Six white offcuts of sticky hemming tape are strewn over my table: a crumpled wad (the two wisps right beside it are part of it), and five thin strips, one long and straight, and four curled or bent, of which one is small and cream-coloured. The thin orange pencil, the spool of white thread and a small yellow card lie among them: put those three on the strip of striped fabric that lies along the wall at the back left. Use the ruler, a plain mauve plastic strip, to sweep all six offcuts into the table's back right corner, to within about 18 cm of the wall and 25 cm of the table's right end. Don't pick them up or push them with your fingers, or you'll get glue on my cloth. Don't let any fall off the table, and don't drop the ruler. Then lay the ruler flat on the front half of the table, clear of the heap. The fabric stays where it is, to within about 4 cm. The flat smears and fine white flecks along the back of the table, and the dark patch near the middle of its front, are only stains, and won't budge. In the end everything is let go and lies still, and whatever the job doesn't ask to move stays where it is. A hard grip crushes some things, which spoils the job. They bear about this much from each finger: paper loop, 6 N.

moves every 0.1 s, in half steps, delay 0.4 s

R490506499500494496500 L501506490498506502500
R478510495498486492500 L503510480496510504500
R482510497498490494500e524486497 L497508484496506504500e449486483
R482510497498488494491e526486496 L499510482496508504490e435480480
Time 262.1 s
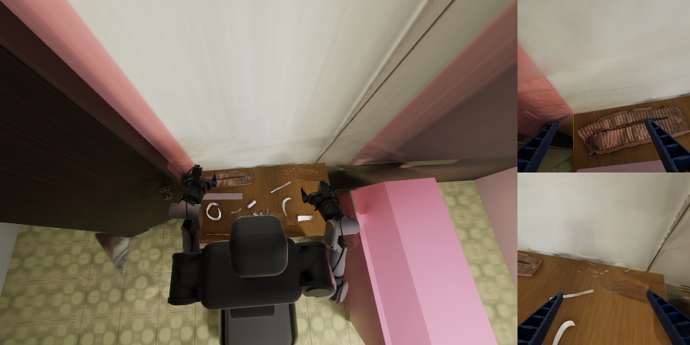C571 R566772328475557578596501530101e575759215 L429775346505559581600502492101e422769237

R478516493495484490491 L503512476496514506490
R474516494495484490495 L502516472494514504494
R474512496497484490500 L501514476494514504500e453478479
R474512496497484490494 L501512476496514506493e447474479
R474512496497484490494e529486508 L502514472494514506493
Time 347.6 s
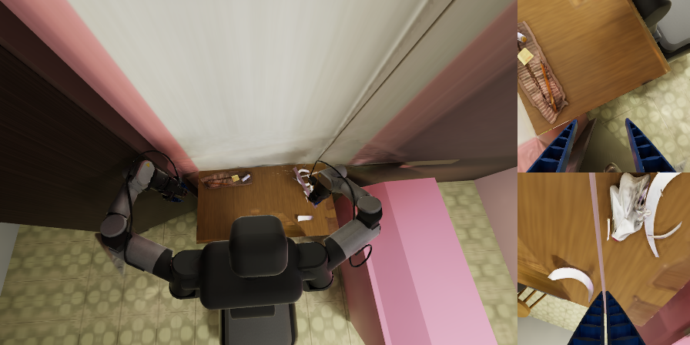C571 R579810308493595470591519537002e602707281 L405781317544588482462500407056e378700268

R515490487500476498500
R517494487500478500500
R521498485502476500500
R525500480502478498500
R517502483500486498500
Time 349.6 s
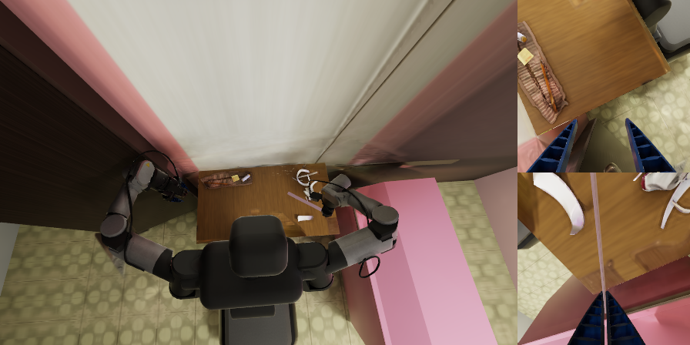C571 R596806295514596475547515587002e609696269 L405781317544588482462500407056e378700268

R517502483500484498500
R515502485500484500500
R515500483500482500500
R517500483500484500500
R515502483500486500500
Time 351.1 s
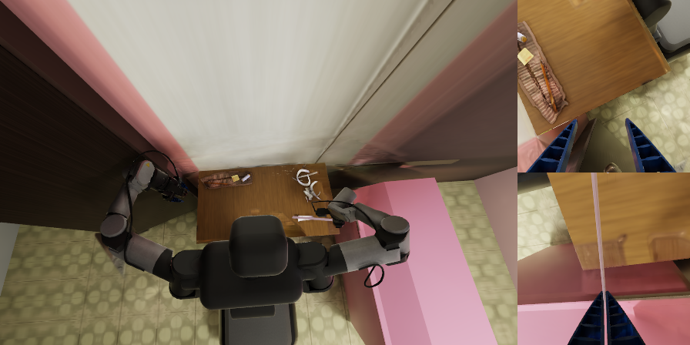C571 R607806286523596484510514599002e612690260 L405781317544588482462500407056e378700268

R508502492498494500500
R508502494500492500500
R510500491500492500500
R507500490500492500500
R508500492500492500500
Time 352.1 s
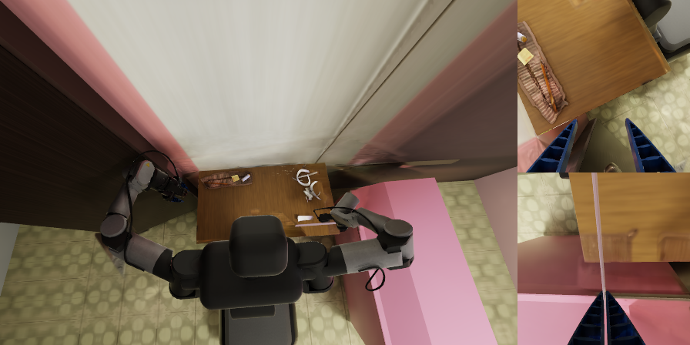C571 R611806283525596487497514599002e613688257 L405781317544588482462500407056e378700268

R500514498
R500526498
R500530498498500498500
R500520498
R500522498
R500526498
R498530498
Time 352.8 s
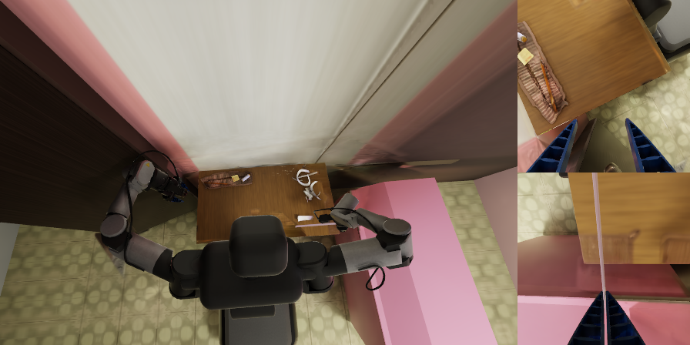C571 R611810283526596487497514599002e613690258 L405781317544588482462500407056e378700268

R500530498
R500532498498500498500
R500530498
R498528498
R500530498
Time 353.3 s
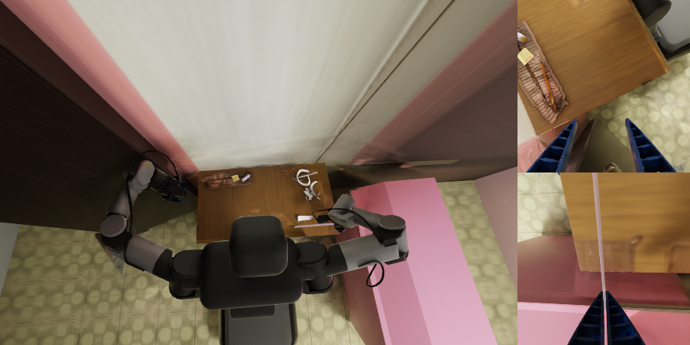C571 R611816284526596487497514599002e612695261 L405781317544588482462500407056e378700268

R500528498
R499516510
R499506522
R498500532
R498500526
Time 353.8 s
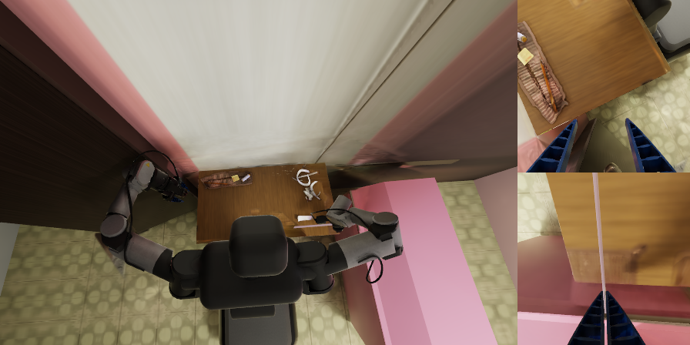C571 R611823283527595486497515599002e611700265 L405781317544588482462500407056e378700268

R496500526
R498500528
R496500536502498498500
R498500532
R496500532
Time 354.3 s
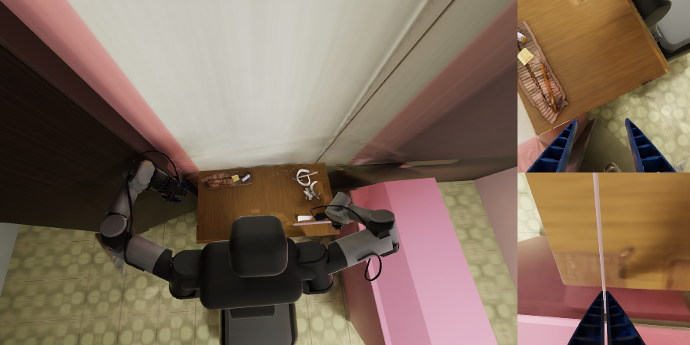C571 R611824288527595485497516599002e610703267 L405781317544588482462500407056e378700268

R498498534
R496498536e496514506
R496498532e496514504
R496502526
R498502526502502500500
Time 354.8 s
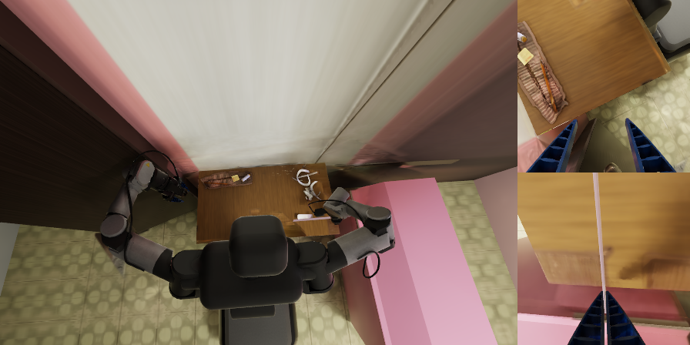C571 R611824296528595486496515599002e609705270 L405781317544588482462500407056e378700268

R498500534
R496500532
R496500532
R496500532
R498498536
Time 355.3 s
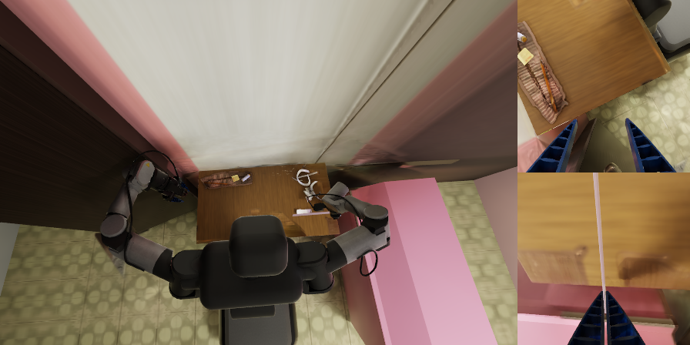C571 R610824302528595487497515599002e607708272 L405781317544588482462500407056e378700268

R498498532
R498498532502500498500
R496500532
R496500534
R498498530
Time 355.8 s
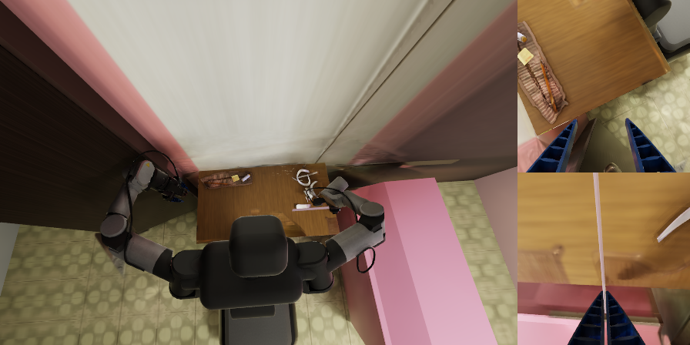C571 R610825309528595487497514599002e605710276 L405781317544588482462500407056e378700268

R497498520
R497498518502502500500
R497498520
R497498524
R497498522
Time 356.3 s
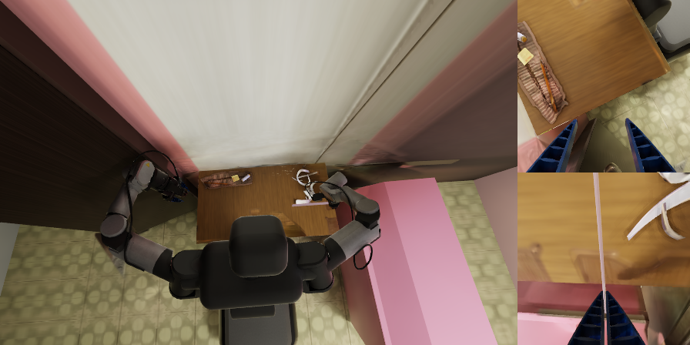C571 R610825316529595487497514599002e602712279 L405781317544588482462500407056e378700268

R497498518
R497498516
R497500516
R497500514
R497498512
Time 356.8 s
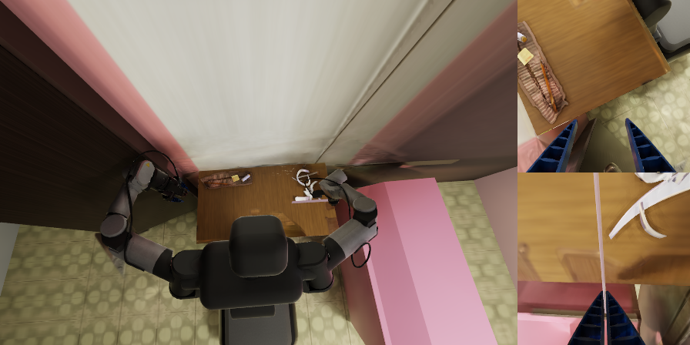C571 R610825320529595488498514599002e600714281 L405781317544588482462500407056e378700268

R497498512502500500500
R497498514
R497498514
R497498516
R497498514
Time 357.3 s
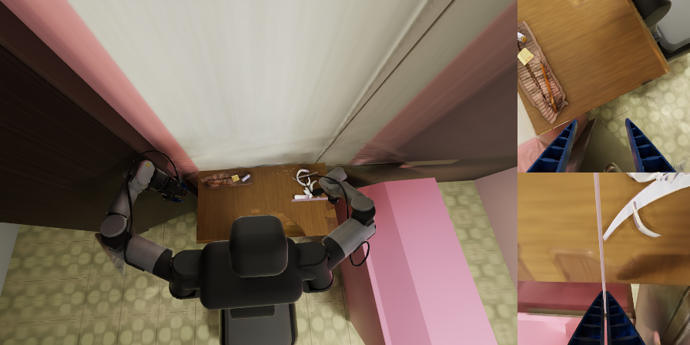C571 R610825322529595488498513599002e599715283 L405781317544588482462500407056e378700268

R497498514
R497498514
R497498514e498510500
R497498512e498510498
R498502502
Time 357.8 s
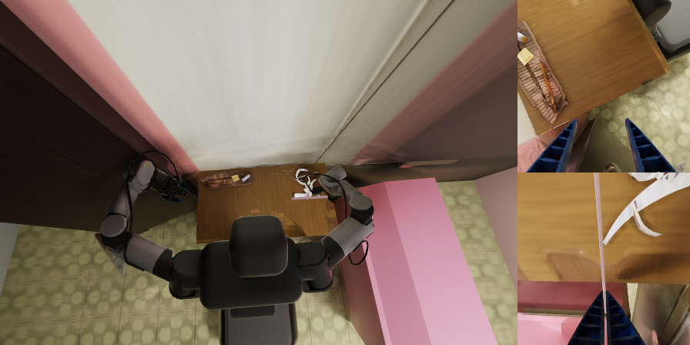C571 R611825325529595488498513599002e598716283 L405781317544588482462500407056e378700268

hold
hold
hold
hold
R499500512502502500500
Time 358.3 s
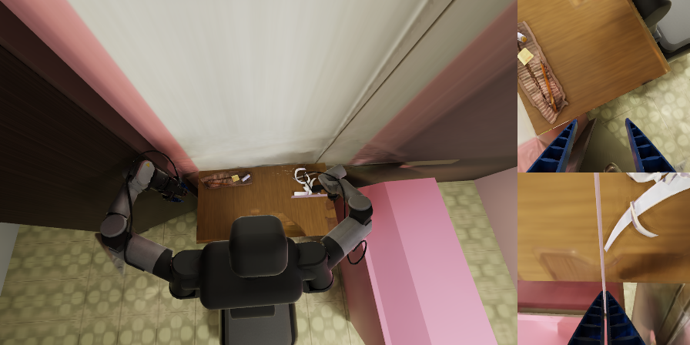C571 R610825326529595488498513599002e597717284 L405781317544588482462500407056e378700268

R499500524
R499500524
R498498526
R498498528
R498498530
R497498522
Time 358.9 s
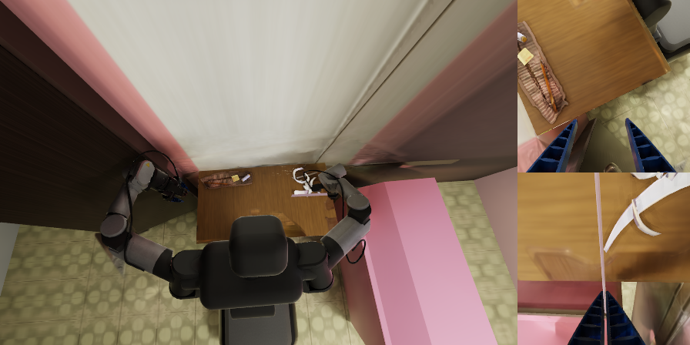C571 R611825330529595489499512599002e595719286 L405781317544588482462500407056e378700268

R499498520
R497498520
R497498522
R497498520
R498488504504502500500
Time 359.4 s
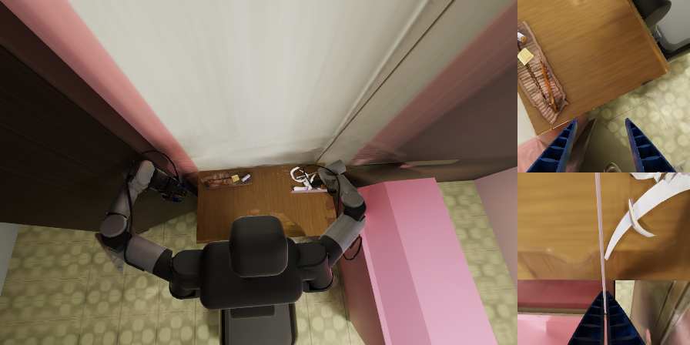C571 R611825335529595489499512599002e591720288 L405781317544588482462500407056e378700268

R497480490
R501482490504500500500
R503484486506500500500
R503482482506500500500
R505486484
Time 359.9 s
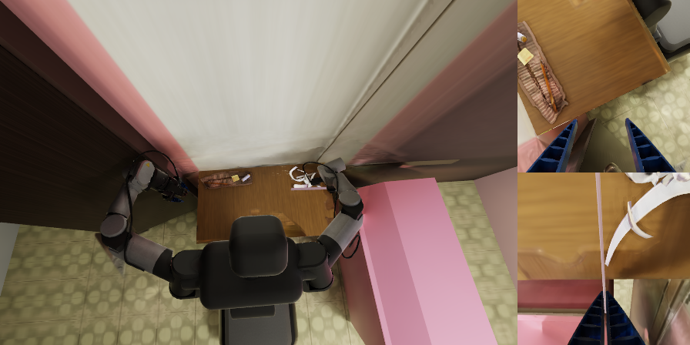C571 R610823336529595490499510599002e591720289 L405781317544588482462500407056e378700268

R502494492
hold
hold
hold
hold
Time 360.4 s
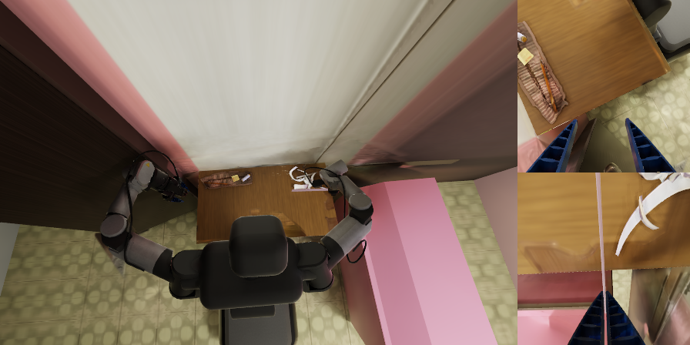C571 R610820333529595493499507600002e597715284 L405781317544588482462500407056e378700268

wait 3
R495502490508500500500
R493502480514500499500
R495504476508498500500
R493504476510498501500
R489502477514498501500
R490504467514498501500
R490504469514498501500
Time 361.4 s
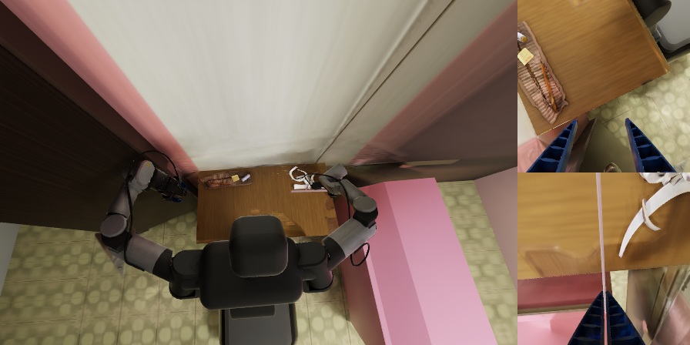C571 R610820331530595499500501600002e601712280 L405781317544588482462500407056e378700268

R492504474510500499500
R492504474510500499500
R488504475514498501500
R490504467514498501500
R490506467514500501500
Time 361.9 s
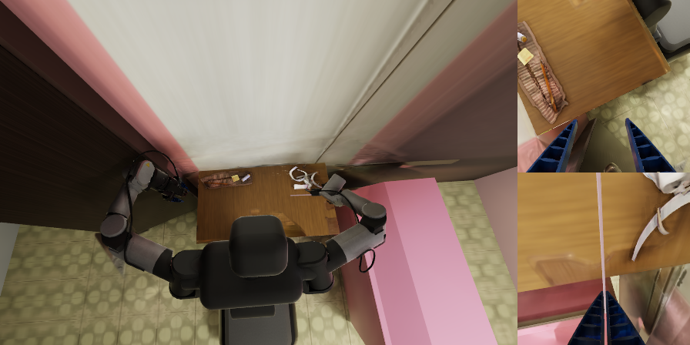C571 R608820325530595512499487599002e607708273 L405781317544588482462500407056e378700268

R492504474510500499500
R492504472510498499500
R490504473514500501500
R490506465514500501500
R490506467514500499500
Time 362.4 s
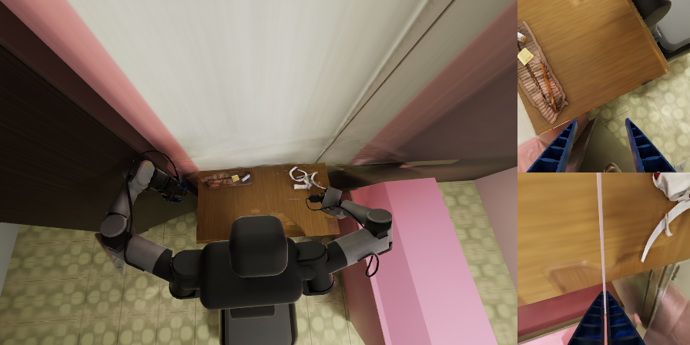C571 R605821319529592525499474597002e610707267 L405781317544588482462500407056e378700268

R492504472510500499500
R492506472510500501500
R492504474512500499500
R492506468512500499500
R490506473512500501500
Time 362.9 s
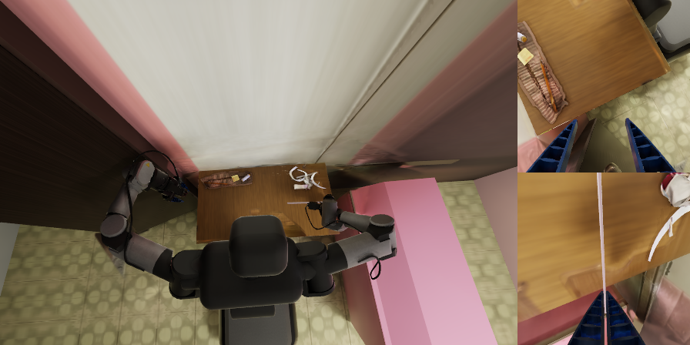C571 R603822313529588537499462592002e612708262 L405781317544588482462500407056e378700268

R492506474502502500500
R495502484508500500500e504574360
R496502492510498499500e475626281
R517498477514506499500e406680199
R562488460516516495500e345682183
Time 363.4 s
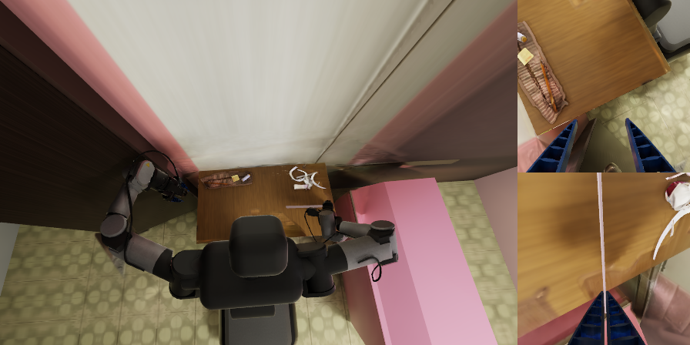C571 R601822308529584545500453588002e612715253 L405781317544588482462500407056e378700268

R613480441515526487500e319648210
R646482427509530481500e343590279
R630492424501528484500e386544361
R569500444502520494500e430518428
R509500483506506500500
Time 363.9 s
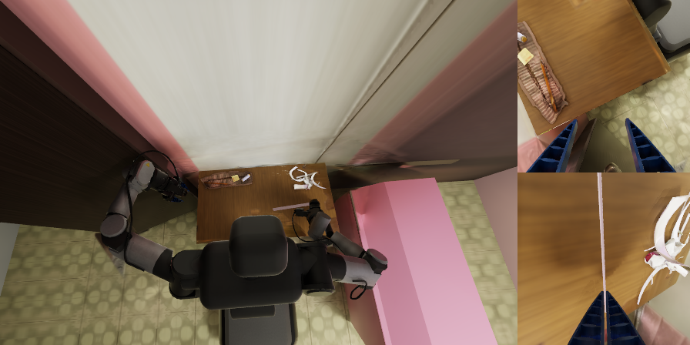C571 R583824314516582555492446584002e602736228 L405781317544588482462500407056e378700268

R497502488506502502500
R497502490506502502500
R501502490504500500500e451514477
R501504490504502500500e453514481
R503504488
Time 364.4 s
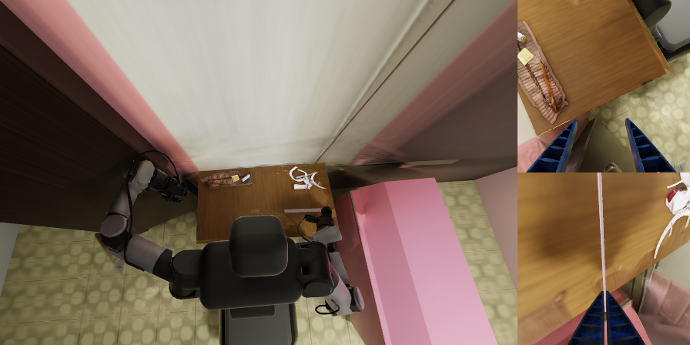C571 R599823304528579555499443582002e581747203 L405781317544588482462500407056e378700268

R501506488502502500500
R501506490e465508488
R501506490502500500500e457510489
R503506490
R503506488502502502500
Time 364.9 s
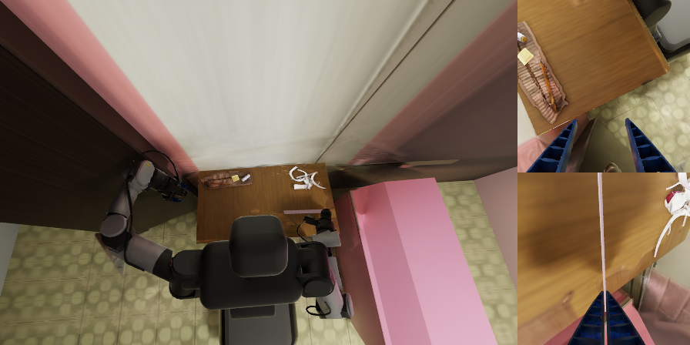C571 R598823302529577558499440580002e573749198 L405781317544588482462500407056e378700268

R501506488
R502506492502500500521e474506496
R502504496502500500521e476508497
R502502498500504502514
hold
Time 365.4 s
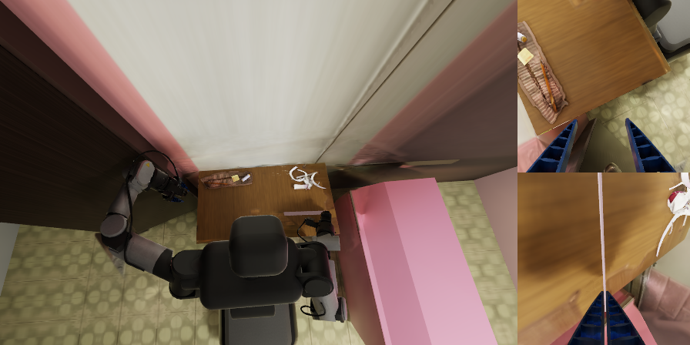C571 R599825299528576559498439579002e567750196 L405781317544588482462500407056e378700268

hold
hold
hold
hold
hold
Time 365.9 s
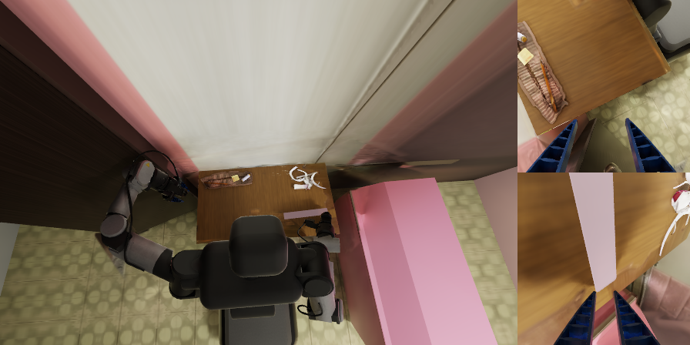C571 R599825299529575559499439579021e565750195 L405781317544588482462500407056e378700268

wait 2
R498490492500500500521
R493482486500500500521
R493478478500500500512
R495484480
R499482484498500500513e481492485
R501476488498500500513e483494487
R505472490500502498507
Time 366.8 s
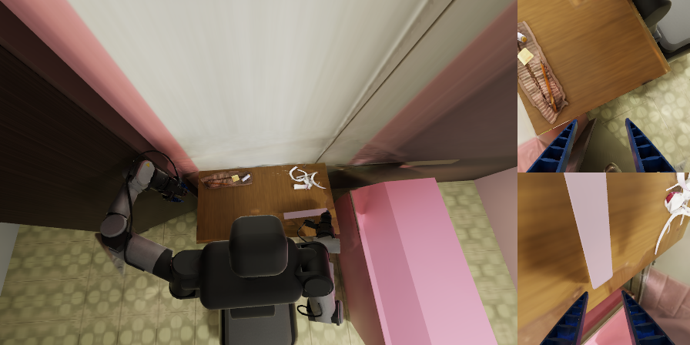C571 R598822297528575560499438578041e564749194 L405781317544588482462500407056e378700268

R505472488
R503474486
R505474488
R507474490500498500517
R508472492500498500517
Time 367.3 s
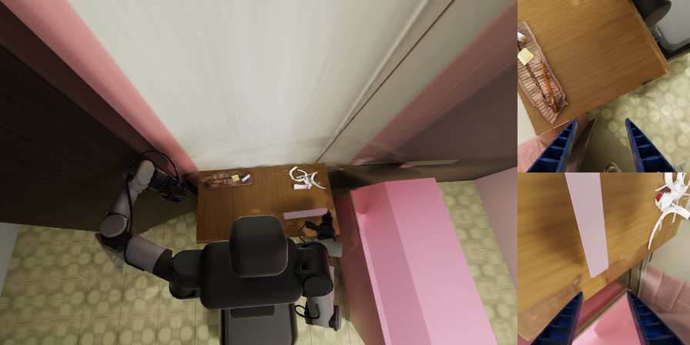C571 R597816295529575559499438579053e562747191 L405781317544588482462500407056e378700268

R509472489500500498510
R508472492
R508474492
R508472492
R510472491
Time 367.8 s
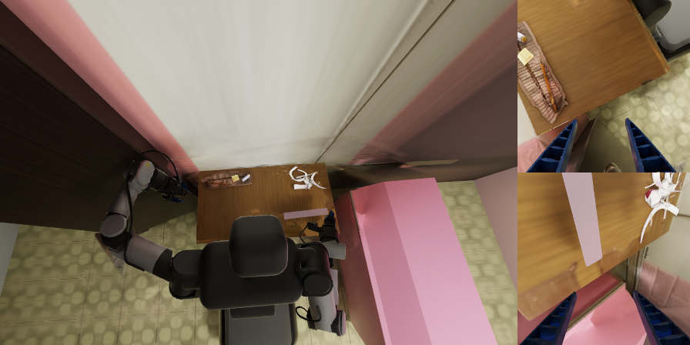C571 R599809293528575560499438578069e564743188 L405781317544588482462500407056e378700268

R508478492
R508478492
R508476492
R508472494
R508474494
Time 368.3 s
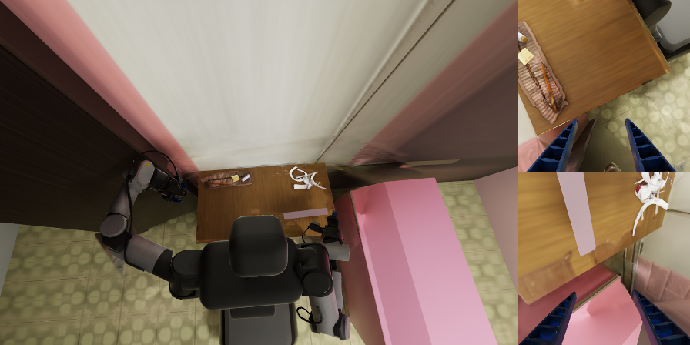C571 R600802292529575560499438578069e566739186 L405781317544588482462500407056e378700268

R506486494
R504496496
hold
hold
hold
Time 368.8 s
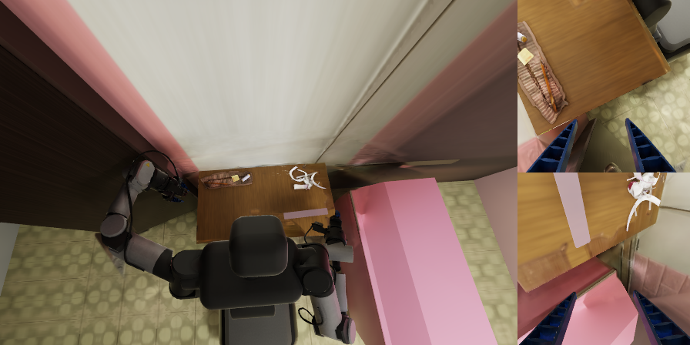C571 R602796291529575560499438578069e568736184 L405781317544588482462500407056e378700268

hold
hold
hold
hold
hold
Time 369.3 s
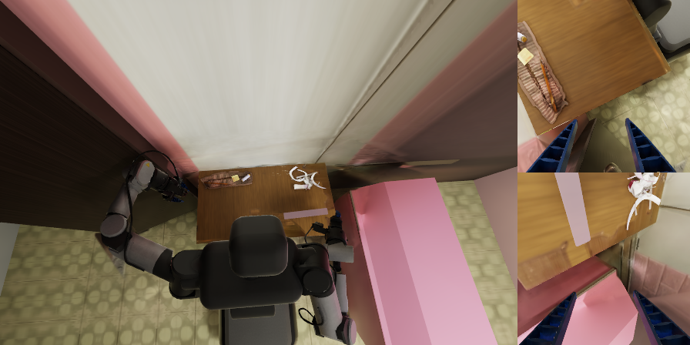C571 R602796291529575560499438578069e568735184 L405781317544588482462500407056e378700268

hold
hold
hold
hold
hold
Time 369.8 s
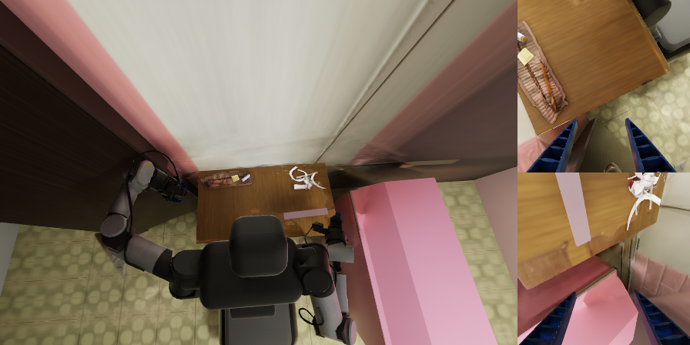C571 R602796290529575560499438578069e568735184 L405781317544588482462500407056e378700268

done
